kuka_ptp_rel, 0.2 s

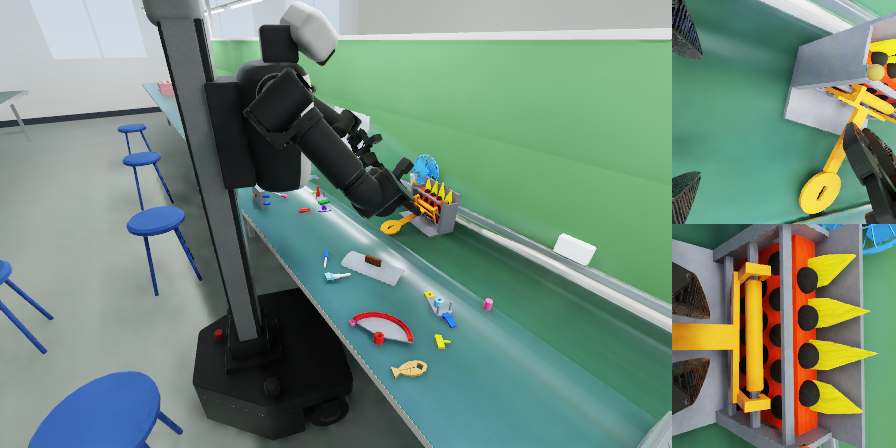R joints 135 -160 -100 -89 -79 9 -62, 526 28 52, 76 8 -64, 10 -99 0, 34. L joints 115 111 86 -89 48 8 -37, 458 263 65, 23 -62 -75, -93 -37 2, 92. Camera -78 -940 647, 23 83 -51, 96 -27 0

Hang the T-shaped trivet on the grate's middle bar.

R: PTP_REL {A1 0.03, A2 -0.33, A3 0.05, A4 0.85, A5 0.15, A6 -0.15, A7 0.50}
R: GRIP(35.6)
